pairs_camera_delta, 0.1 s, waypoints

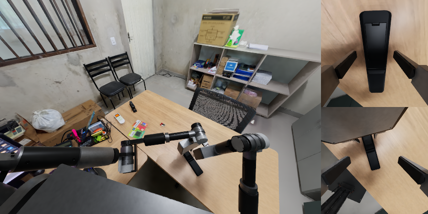R 233 263 587, -7 50 86, 98 -14 16, 82. L 184 315 727, 1 73 68, 90 -30 31, 64. Base. Head 14 43. Camera 767, 0 -73 -68

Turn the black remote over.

R: position x=+0 y=+0 z=+0 rotation rx=+0.0 ry=-0.3 rz=-0.4 | L: position x=+3 y=+14 z=+10 rotation rx=+0.0 ry=-0.5 rz=-0.6 grip=+1 | base forward=+0 left=+0 turn_left=+0.0 | head pan=-0.2 tilt=-0.2
